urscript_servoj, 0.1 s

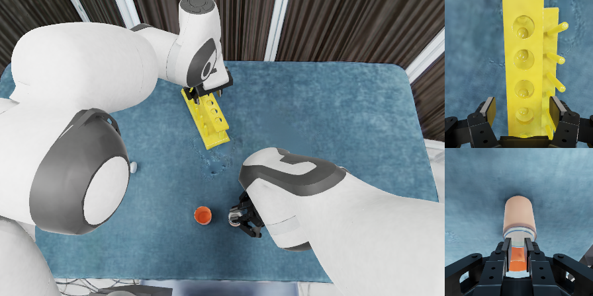R joints 35 -3 -6 -164 84 149 -9, 278 -24 78, -5 57 -82, -100 -9 0, 16. L joints -10 30 -5 -107 3 136 90, 617 88 96, 0 0 -100, -48 88 0, 60. Camera 137 -12 849, 39 5 -92, 9 -100 -2
servoj([0.6126, -0.0578, -0.0983, -2.8545, 1.4672, 2.5933, -0.1586]) # right
rq_move(207) # right
servoj([-0.1773, 0.5168, -0.0849, -1.8680, 0.0589, 2.3816, 1.5644]) # left
rq_move(75) # left

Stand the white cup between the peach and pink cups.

rq_move(198) # right
